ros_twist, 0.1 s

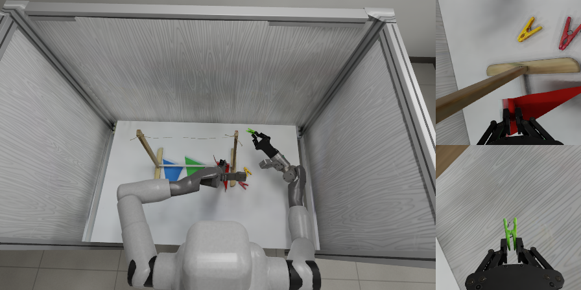R 582 -151 255, 70 68 22, 28 -54 80, 13. L 461 -13 126, 51 -27 -82, -83 8 -55, 8. Camera 64 11 1317, 40 1 -92, 3 -100 0

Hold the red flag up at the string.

right_twist: {linear: {x: 0.054, y: -0.005, z: 0.260}, angular: {x: -0.38, y: -1.00, z: 0.05}}
right_gripper: {position: 0.001}
left_twist: {linear: {x: 0.009, y: -0.010, z: 0.082}, angular: {x: -0.05, y: -0.48, z: 0.00}}
left_gripper: {position: 0.000}
